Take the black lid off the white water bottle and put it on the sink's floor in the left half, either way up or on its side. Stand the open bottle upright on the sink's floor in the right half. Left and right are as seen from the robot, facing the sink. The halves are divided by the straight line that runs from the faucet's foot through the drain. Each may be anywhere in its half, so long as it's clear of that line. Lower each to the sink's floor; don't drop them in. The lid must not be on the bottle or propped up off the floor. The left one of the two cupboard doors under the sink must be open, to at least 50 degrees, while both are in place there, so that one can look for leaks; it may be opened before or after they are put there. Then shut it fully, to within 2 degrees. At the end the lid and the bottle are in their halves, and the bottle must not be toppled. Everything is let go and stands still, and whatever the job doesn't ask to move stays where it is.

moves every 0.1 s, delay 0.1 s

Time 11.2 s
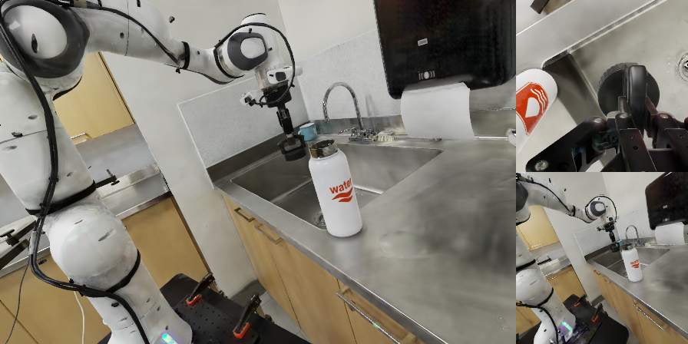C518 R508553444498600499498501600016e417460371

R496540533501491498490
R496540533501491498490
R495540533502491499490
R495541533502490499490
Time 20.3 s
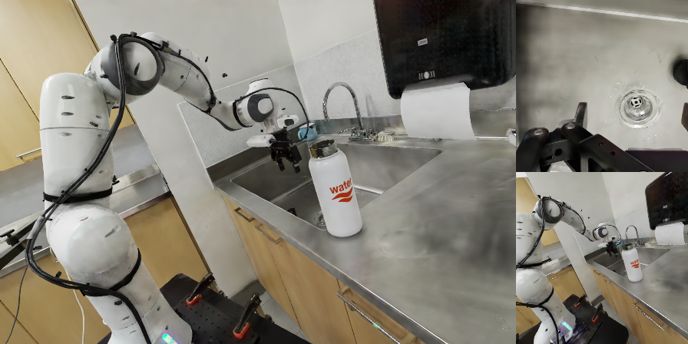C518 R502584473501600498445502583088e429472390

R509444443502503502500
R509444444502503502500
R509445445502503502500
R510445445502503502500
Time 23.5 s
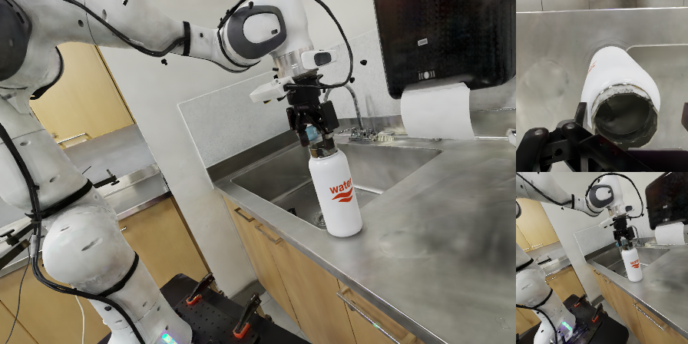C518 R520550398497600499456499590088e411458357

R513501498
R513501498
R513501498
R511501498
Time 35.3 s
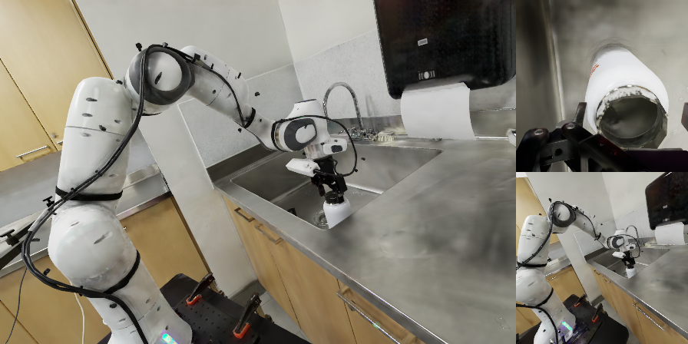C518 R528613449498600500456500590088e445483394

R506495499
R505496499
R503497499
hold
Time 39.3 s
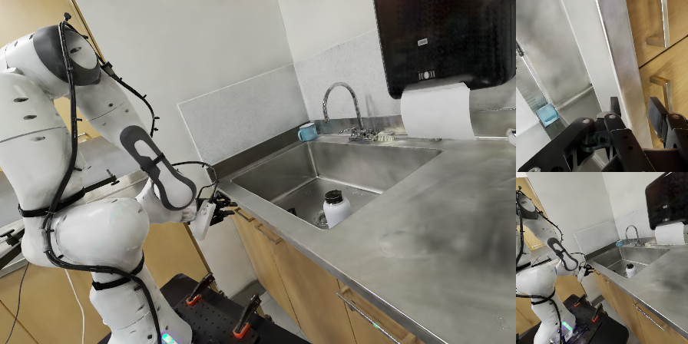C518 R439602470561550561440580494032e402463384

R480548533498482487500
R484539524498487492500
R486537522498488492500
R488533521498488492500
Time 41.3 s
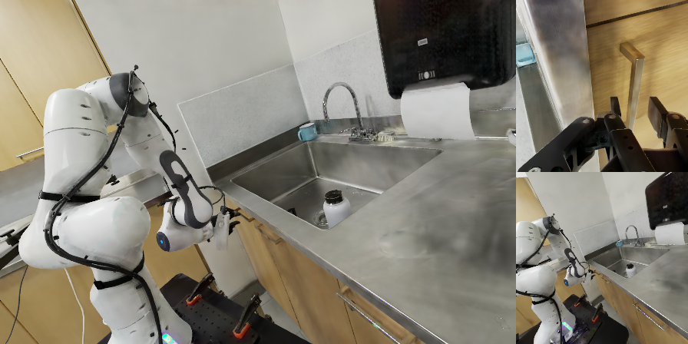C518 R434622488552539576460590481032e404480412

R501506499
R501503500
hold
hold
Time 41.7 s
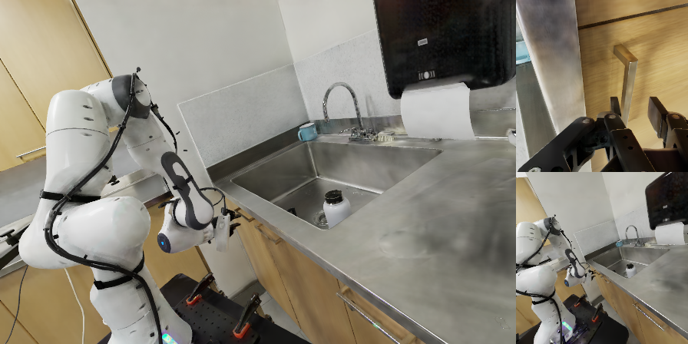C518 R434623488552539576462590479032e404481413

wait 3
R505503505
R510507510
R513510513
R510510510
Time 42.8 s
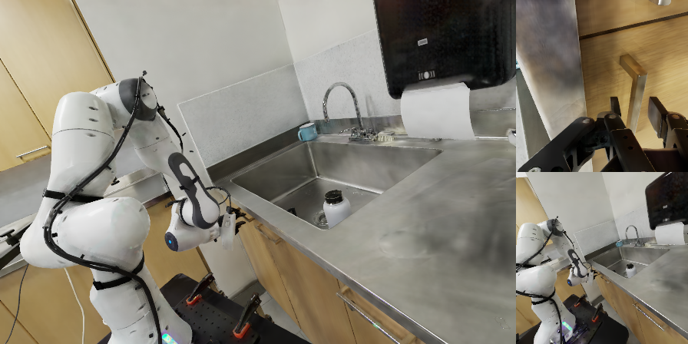C518 R439625492553538576462591481032e407485416

R505509508e496507506
R505509507e495507506
R503509508
R499507507
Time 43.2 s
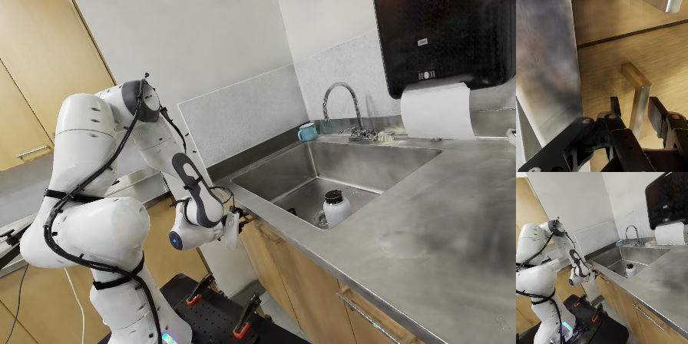C518 R442627494554538575463591480032e407486417

R496506505500498502500
R494505503500498503500
R494504502500499503500
R494504501
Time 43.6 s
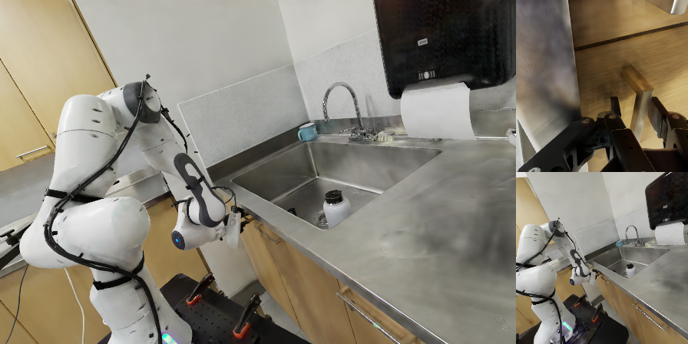C518 R443628495553538576463591480032e407487418

R494503501
R495503501
R497502501
R499501501
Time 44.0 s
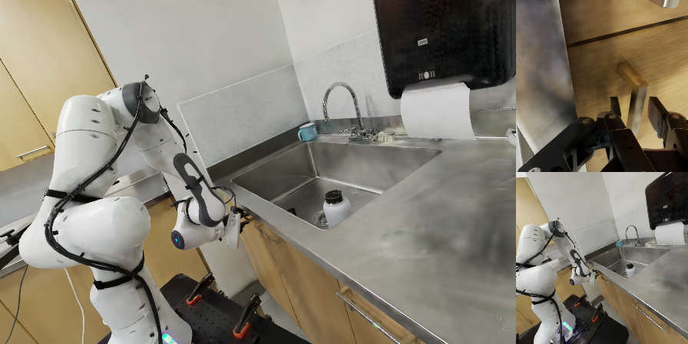C518 R441628495552539576461590480032e406487418

hold
hold
hold
R500500500500500500468
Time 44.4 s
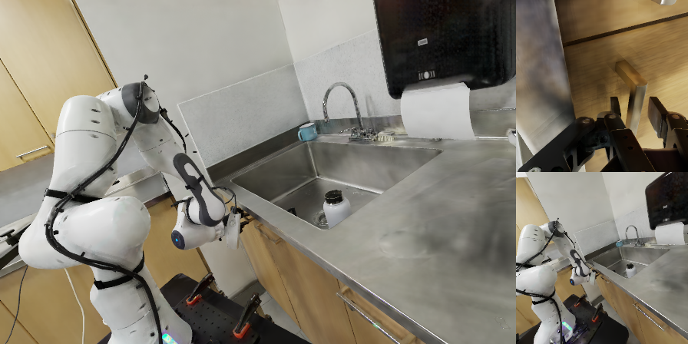C518 R441628495552540576461590480032e406487418

R500500500500500500468
R500500500500500500471
R500500500500500500481
R500500500500500500486
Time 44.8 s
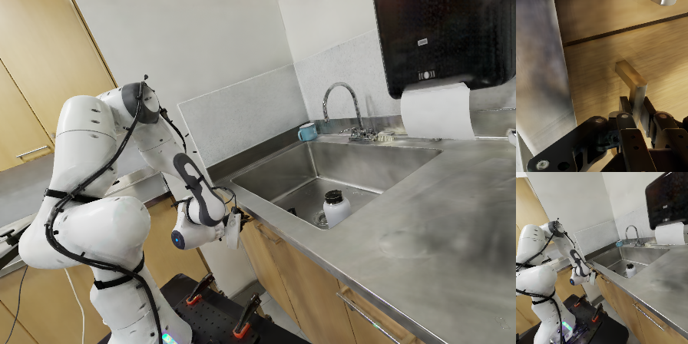C518 R441628495552540576461590480014e406487418

R500500500500500500486
R500500500500500500486
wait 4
R495500498500501500490
R490500496500503500490
R488500495500503500490
R486500494500504499490
R485500494499504499490
R485500494499503499490
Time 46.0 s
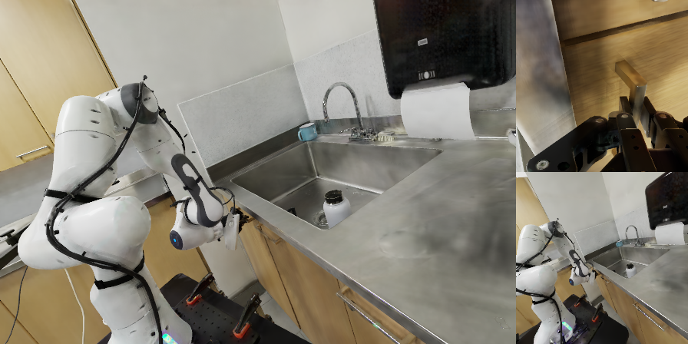C518 R440628495554540574460590481014e405487418

R484500494500503499490
R483499493500503499490
R479499492500505499490
R476500491499505499490
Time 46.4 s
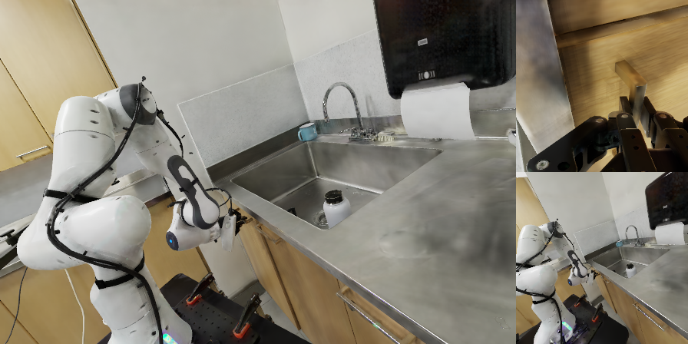C518 R438628494556540573460590482014e403487418

R472499490499507499490
R469499490499507499490
R464499489499509499490
R460499489500510499490
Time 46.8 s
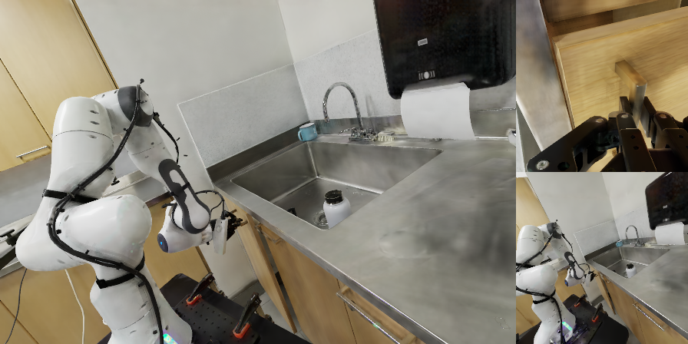C518 R432628491562540568458590485014e399487419

R457499489500510499490
R457499491499510499490
R459499492499511498490
R461499494499511498490
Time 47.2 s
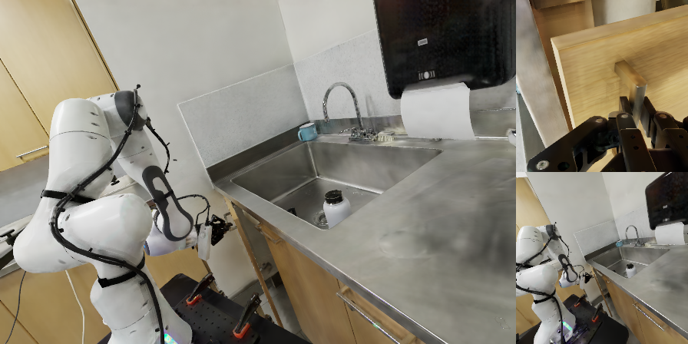C518 R419628488568541561455589490015e394487419

R462499495499512497490
R463499496499512497490
R463499498498512497490
R463499499498512497490
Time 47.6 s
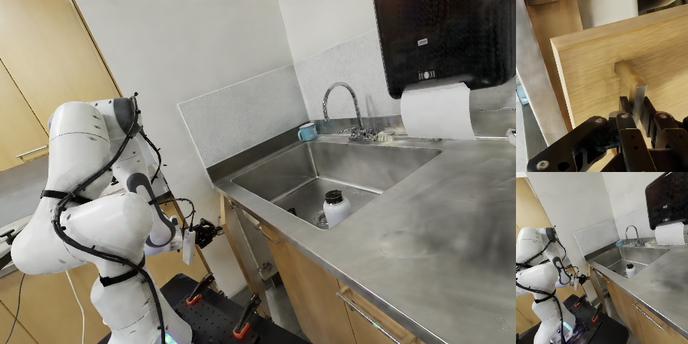C518 R408628487574541553454589495015e388490420

R463499500498512497490
R463499501498512497490
R463499502498512497490
R463499503498512497490
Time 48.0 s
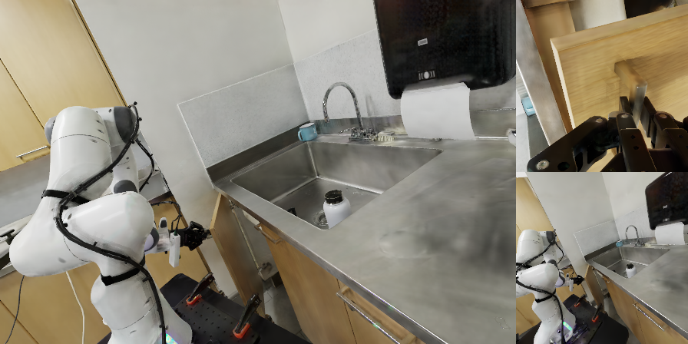C518 R397628487580541544454589501015e383493421

R463499505498513497490
R463499506497513497490
R463500507497513497490
R464500508497513497490
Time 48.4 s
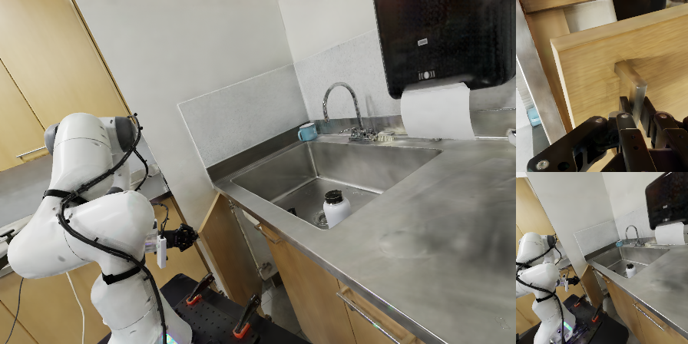C518 R386628488584541535454589506015e378499423

R464500509497513497490
R464500510497513497490
R465500511496513497490
R465500512496514497490
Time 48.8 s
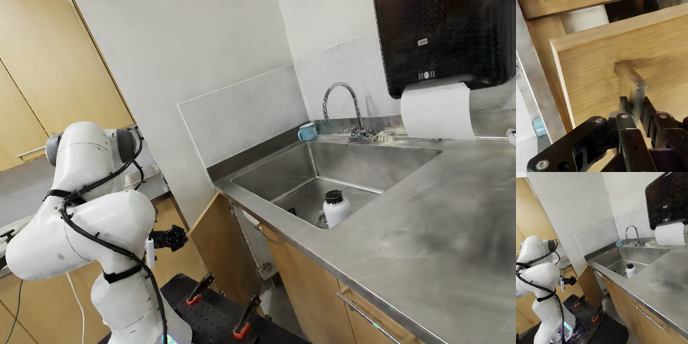C518 R376628490588541526455589512015e372506425

R466500513496514498490e474540505
R466500514496514498490e473544504
R477500510496511498490
R480500510496510498490
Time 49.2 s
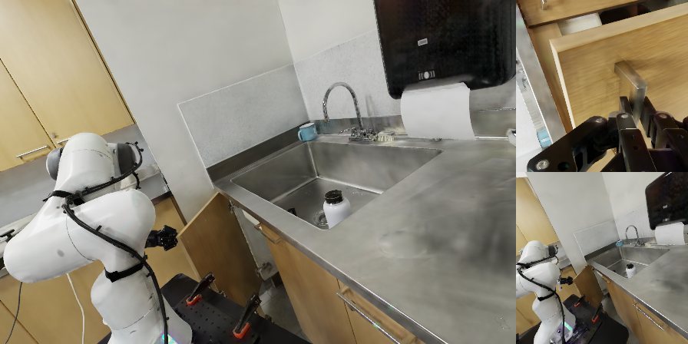C518 R365628494590541516457589517015e366514426

R483500509495510498490
R484500508495510498490
R490500506495508498490
R492500505495507498490
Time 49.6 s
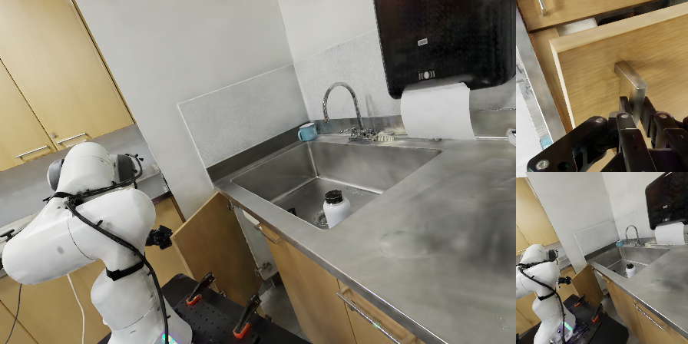C518 R359628497591541510458589520015e362522426

R494500504495506498490
R495500504495506498490
R495500503495506498490
R496500503495506498490
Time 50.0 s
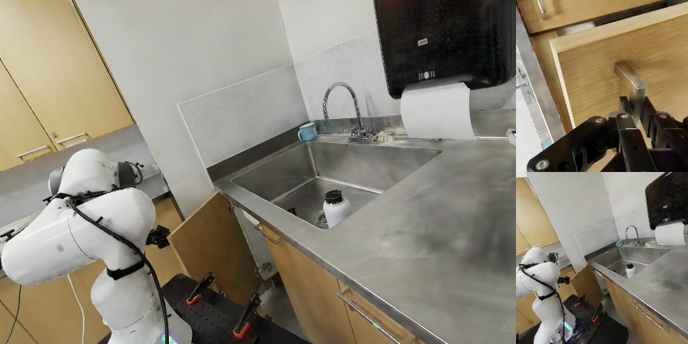C518 R356628498591541507459589521015e359527426

R496500503495506498490
R497500503495506498490
R499500501495505498490
R502500499495504498490
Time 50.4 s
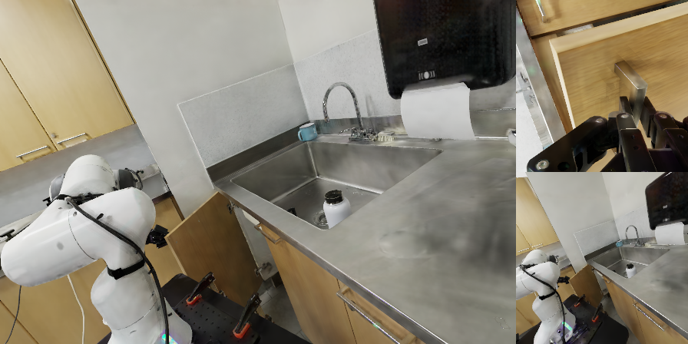C518 R353628500591541504459589523015e357532425

R505500498495503498490
R506500497495502498490
R507501496495502498490
R507501496495502498490
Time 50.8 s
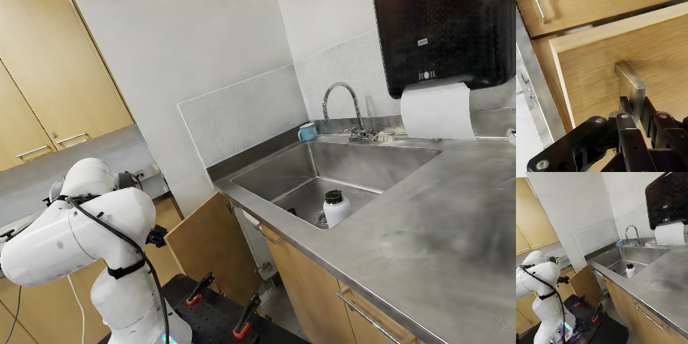C518 R353628500591541503460589523015e356534425

R507501496495502498490
R506501497496502499490
R504501498
hold
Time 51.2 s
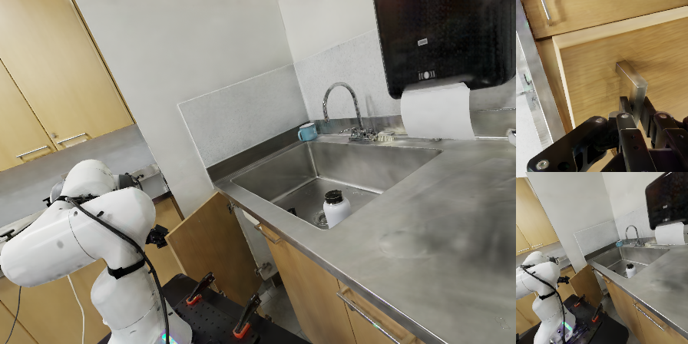C518 R354628499592539500462590520014e356535425

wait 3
R505501498500498500490
R509501496500497500490
R511501495500496500490
R513501494501495501490
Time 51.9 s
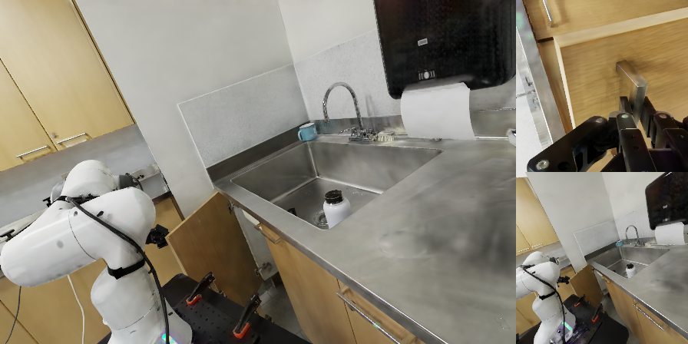C518 R355628499593538500463591519014e356535425

R512501494501495502490
R511501495502495502490
R511501495502494503490
R512501495503493503490
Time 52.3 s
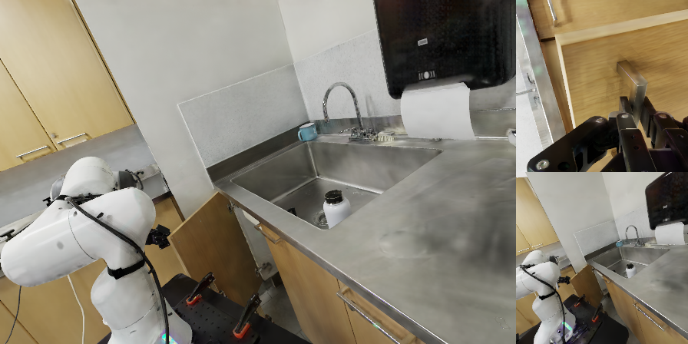C518 R358628497593537501464592516014e358532425

R514501494503492503490
R517501493503491503490
R521501491503490503490
R524501490503489504490
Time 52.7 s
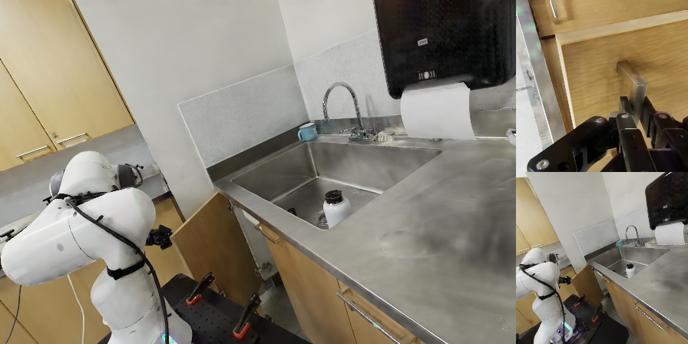C518 R361628495593536504464592515014e360526426

R530501488503487504490
R535501487503485504490
R539501486503484505490
R541501487503484505490
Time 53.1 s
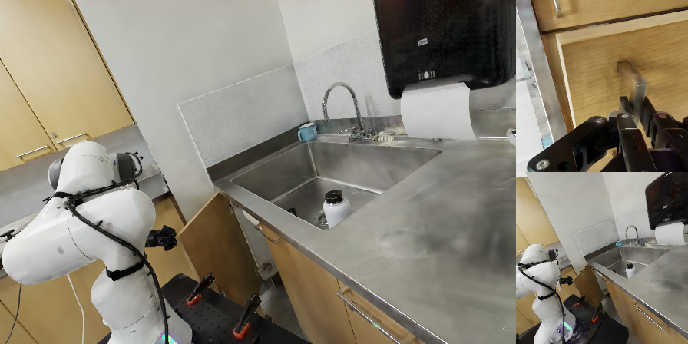C518 R369628492593535512463592511014e365517426

R542501488503483506490
R541501489503483506490
R541501491503483506490
R540501492502483507490
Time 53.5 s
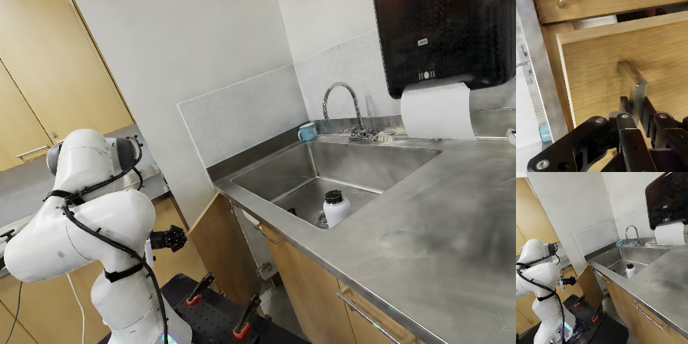C518 R381628489591535523463593507014e371507425

R539501494502483507490e523459486
R537501495502483507490e522461486
R535501497502484508490
R533501498502484508490
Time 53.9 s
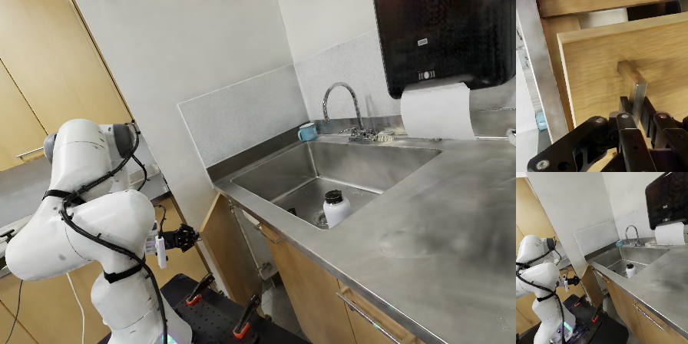C518 R394628487588534534463593502014e376500423

R532501499502484508490
R530501500502484508490
R528500501502484509490
R526500502501484509490
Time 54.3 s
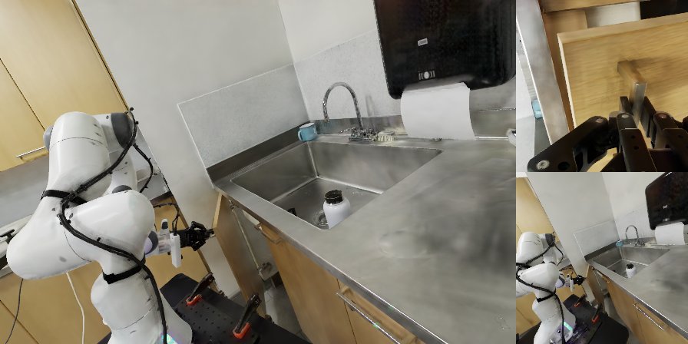C518 R407628486583534545464593497014e381495422

R524500503501484509490
R522500504501485509490
R520500504501485509490
R518500504501485509490
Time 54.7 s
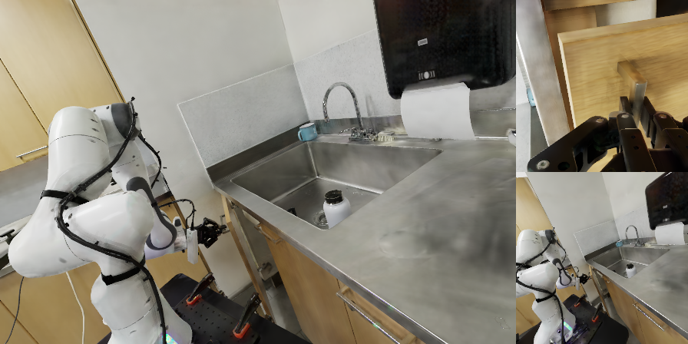C518 R419628488577534554464593492014e387491421

R517500505501485509490
R515500505501485509490
R514500505500485509490
R512500505500485510490
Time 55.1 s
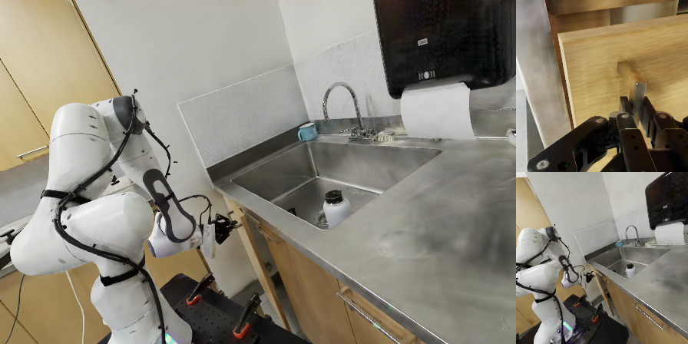C518 R431628491569534564466593487014e393490421

R501500502500489510490
R497500501500490510490
R494500499500491509490
R494500499500491509490
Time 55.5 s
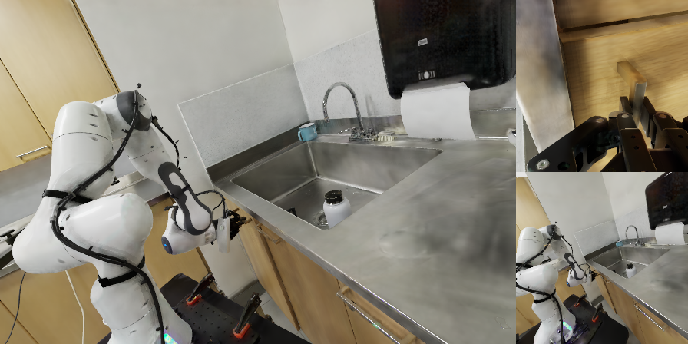C518 R439628494563535570466593484014e398490421

R490500497500493509490
R489500497499493509490
R488500496499494509490
R490500497499494508490
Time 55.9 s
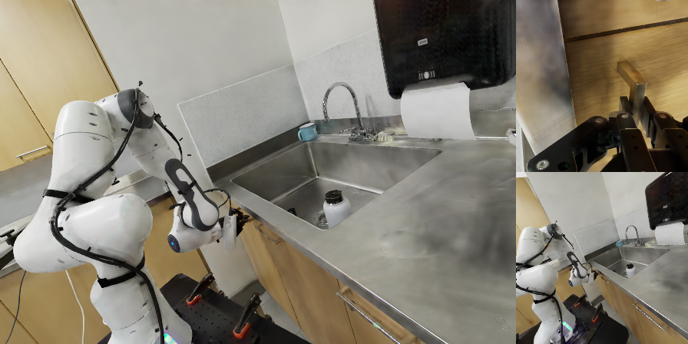C518 R442628495559535573466592482014e400490421

R493500498500494508490
R496500500500495508490
R499500501500495507490
R501500501499496507490
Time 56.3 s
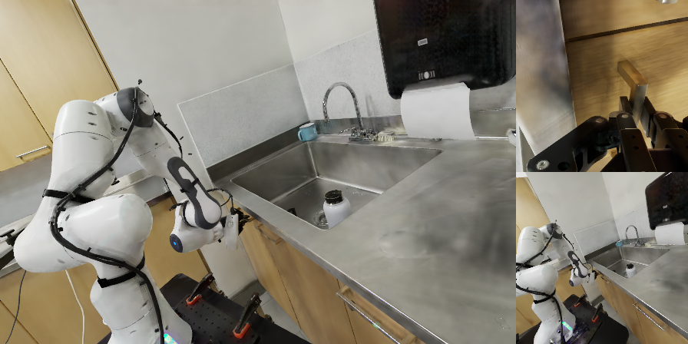C518 R441628495555536575466592480014e400489420

R501500501500497507490
R502500501500498507490e505495496
R502500501500499506490e504495496
R502500501500500506490
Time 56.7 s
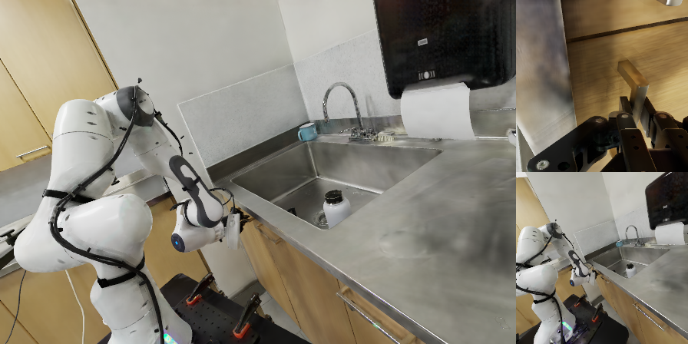C518 R441628495553537576466592479014e401489420

R502500501500500506490
R502500501500500506490
R502500501500500506490
R502500501500500506490
R502500501500500506490
R502500501500500506490
R502500501500500506490
R502500501500500506490
R502500501500500506490
R502500501500500506518
R502500501500500506518
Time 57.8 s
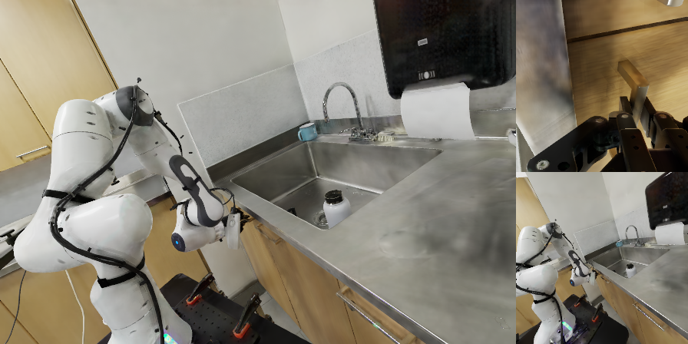C518 R441628495553537576466592479014e401489420

R502500501500500506518
R497502497500500506510
R500500500500500500500
R500500500
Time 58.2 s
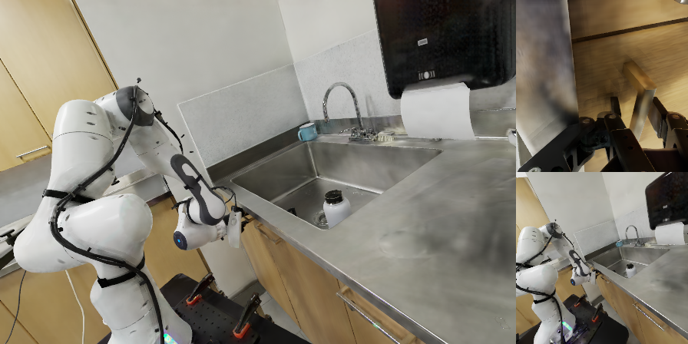C518 R442628497552537577466592478033e401489420

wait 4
R501499498
R501499498
R501499498
R498498494
R495496490
R489492482
R484489474
R477484464
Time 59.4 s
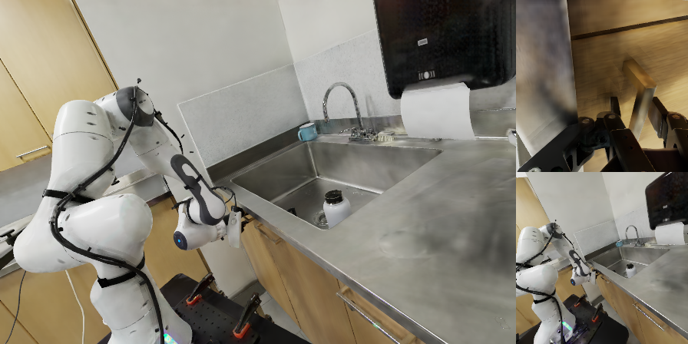C518 R442628497552537577467592478033e400488420

R470481455
R466475450500500501540
R464470448500500502540
R463461446500500502540
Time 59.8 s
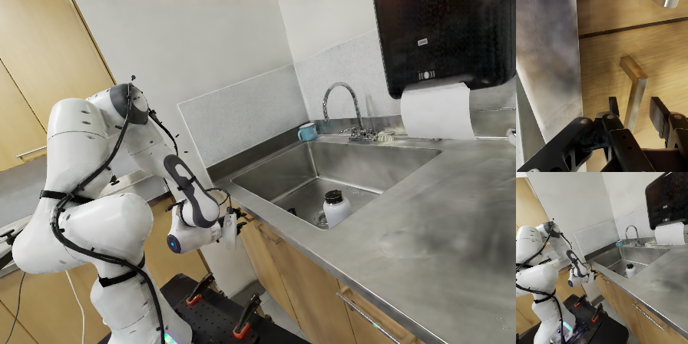C518 R438625490553536577468592478045e398484416

R463454444500500502540
R470461453500500501534
R477470462500500501524
R484482470499500501514
